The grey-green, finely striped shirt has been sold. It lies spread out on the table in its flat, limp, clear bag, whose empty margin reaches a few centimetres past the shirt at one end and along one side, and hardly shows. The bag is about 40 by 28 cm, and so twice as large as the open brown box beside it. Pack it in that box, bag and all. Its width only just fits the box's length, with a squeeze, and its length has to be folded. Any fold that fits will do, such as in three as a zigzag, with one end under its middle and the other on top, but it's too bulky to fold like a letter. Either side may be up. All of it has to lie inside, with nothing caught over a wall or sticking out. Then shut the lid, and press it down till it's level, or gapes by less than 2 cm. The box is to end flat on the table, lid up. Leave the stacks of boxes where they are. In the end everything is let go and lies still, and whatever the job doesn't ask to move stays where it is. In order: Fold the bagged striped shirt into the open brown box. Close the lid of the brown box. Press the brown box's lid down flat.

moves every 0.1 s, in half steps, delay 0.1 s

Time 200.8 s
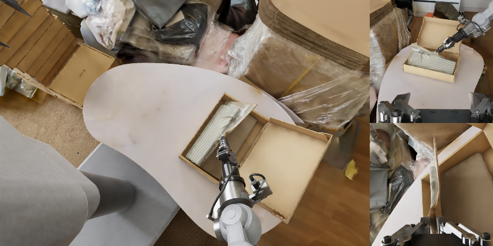C573 R538687295499553585554571455010e532586163 L413609337578557473469497405088e308548279

R523526489472508477491
R522530491471508479491
R517530495472504484491
R513526498477502488491
R511522500481502489491
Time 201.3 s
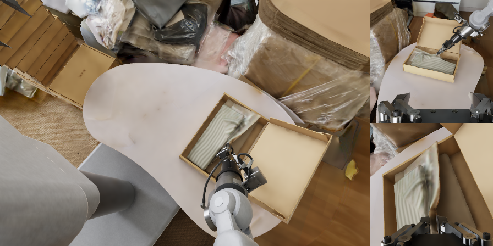C573 R544696290515573567561546436010e533588166 L413609337578557473469497405088e308548279

R506512500490502492491
R503508503493500495491
R506512500491500495491
R506512502489502494491
R506512500491502495491
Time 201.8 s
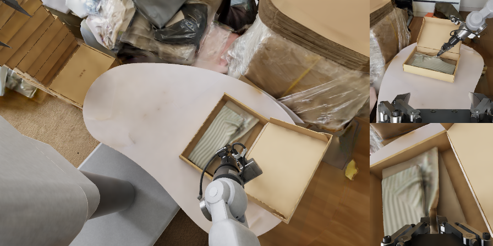C573 R546700289521579558563535430010e533592169 L413609337578557473469497405088e308548279

R506510502493500495491
R506512500491500495491
R509512499491502495491e490520509
R504506501e490514503
R504500501
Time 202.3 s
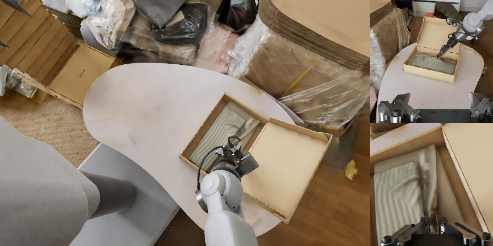C573 R547703288524582552563527428010e532596171 L413609337578557473469497405088e308548279

R504498501
R504498501
R504498501
R504498501
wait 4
R500500500500500500522
R500500500500500500522
R499500502500500500518
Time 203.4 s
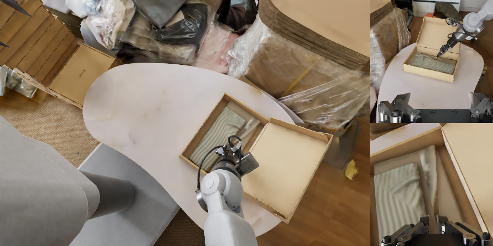C573 R547703288525582551563527427018e531596171 L413609337578557473469497405088e308548279

R497502501500500500506
hold
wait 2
R496464492505502493500
R494426487512506485500
R486420480516508480500
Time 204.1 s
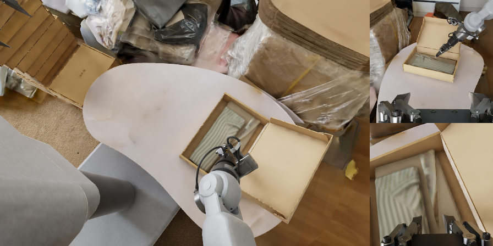C573 R548699288529580553563526427030e531595169 L413609337578557473469497405088e308548279

R479434476516508478500
R477454469517508476500
R478466467519510475500
R477474462519512475494e453514471
R475476462519512477494
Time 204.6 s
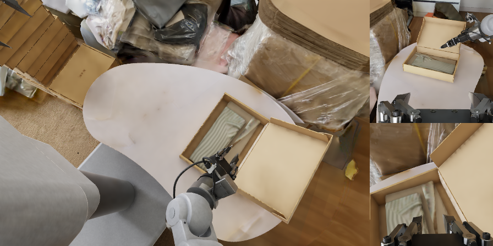C573 R546683282551560562562524425029e526591161 L413609337578557473469497405088e308548279

R481478457517512476493
R485480459518512474500
R487484457518514474495e423532477
R492488457518514474500e411534477
R501488449512506477494
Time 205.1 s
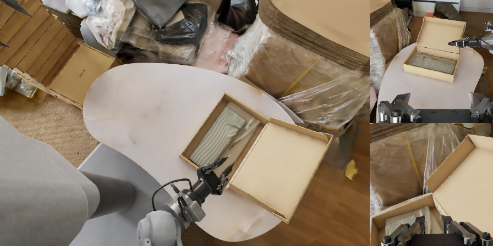C573 R542675273569533564560523423021e513596155 L413609337578557473469497405088e308548279

R507488443505498480500
R516488436494486487494e508442460
R522490431486474493500e537410456
R519492452489482496500
R522492457491482495500
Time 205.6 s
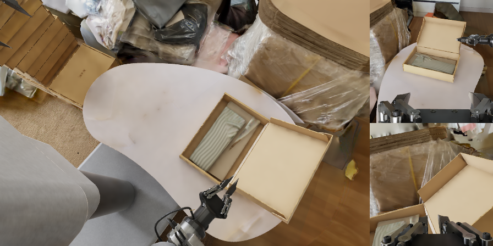C573 R545672259567525570569515429014e510587148 L413609337578557473469497405088e308548279

R524494449489476496500
R531498449487480495500
R526498450489480496494e487444472
R529496442487474495494e479438469
R531500443487482493500
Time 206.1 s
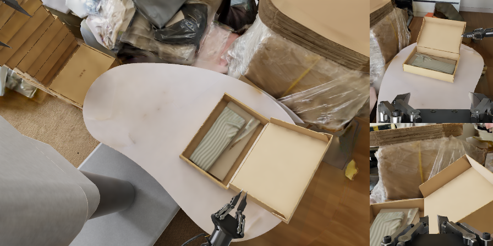C573 R550671249552530580582508443010e514571143 L413609337578557473469497405088e308548279

R529500447487482493500
R529498442487476495500
R531500447487482495500e484464486
R531504447487480495500e491472490
R535506442487474495500
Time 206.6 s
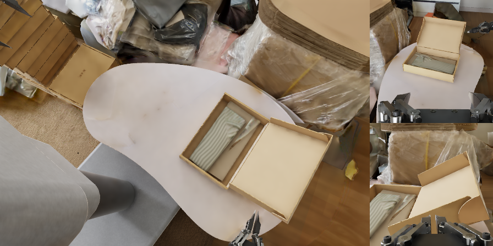C573 R556671236538537585591499459007e513561139 L413609337578557473469497405088e308548279

R533506454489482494500
R535520466496492501493e484518497
R533536467499496508493e476542496
R549538462499500508500
R538536475499500508500
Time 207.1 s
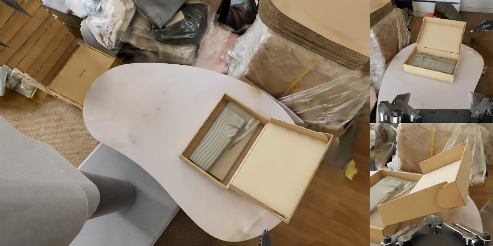C573 R564675226527541587596499470000e511562139 L413609337578557473469497405088e308548279

R526534486500500506500e468554501
R522528493501502504500e452560498
R522520491503504503500
R521514495501502503500
R515516495e471538505
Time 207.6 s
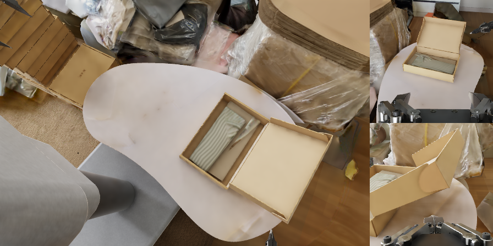C573 R570682223525542587595504470000e506573140 L413609337578557473469497405088e308548279

R508514496501500504500e461542503
R512510496
R517508495502502501500
R510510495
R505508498e473528505
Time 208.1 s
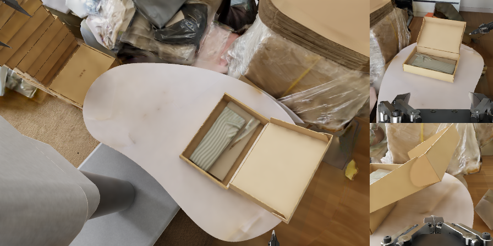C573 R572686222525542587595507470000e501580141 L413609337578557473469497405088e308548279

R503502499e473522503
R504498499
R504498501
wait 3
R516498527505490498500
R531498551509480493500
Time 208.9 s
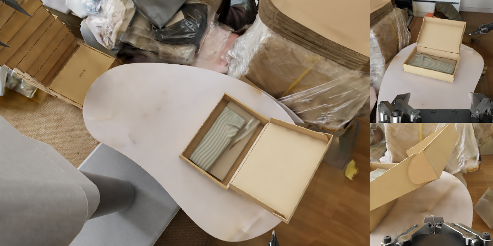C573 R572687223524541588595508471000e499585143 L413609337578557473469497405088e308548279

R541494553510482491500
R538498549510482491500e524564553
R534498554510478491500e528572565
R538492549512484491500
R517466548506488496500
